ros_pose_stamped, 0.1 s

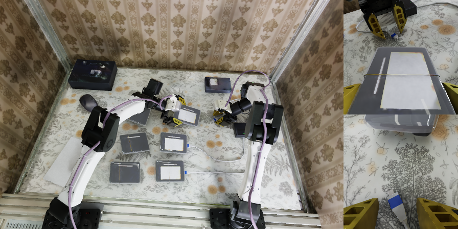R 441 -281 13, -6 71 -70, 100 9 0, 41. L 445 -110 50, -13 -90 -42, -96 22 -18, 83. Camera -83 -50 884, 53 -1 -85, 0 -100 1
right_pose: {position: {x: 0.4414, y: -0.2814, z: 0.0133}, orientation: {x: -0.622, y: -0.682, z: -0.261, w: 0.282}}
right_gripper: {position: 0.0411}
left_pose: {position: {x: 0.4455, y: -0.1104, z: 0.0502}, orientation: {x: 0.485, y: -0.689, z: 0.393, w: 0.369}}
left_gripper: {position: 0.0834}

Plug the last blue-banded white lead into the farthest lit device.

right_pose: {position: {x: 0.4413, y: -0.2814, z: 0.0133}, orientation: {x: -0.622, y: -0.682, z: -0.261, w: 0.282}}
right_gripper: {position: 0.0396}
left_pose: {position: {x: 0.4476, y: -0.1022, z: 0.0516}, orientation: {x: 0.563, y: -0.635, z: 0.415, w: 0.329}}
left_gripper: {position: 0.0430}
